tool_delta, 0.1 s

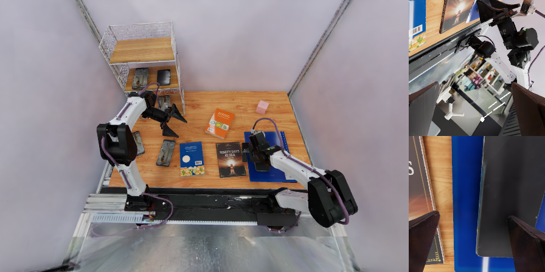R 261 828 349, 5 87 49, 100 -5 -2, 83. L -125 654 433, 84 54 -9, 52 -74 42, 84. Camera 864, -1 86 51, 100 1 0

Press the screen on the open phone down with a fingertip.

R504500498501501500501 L500500500
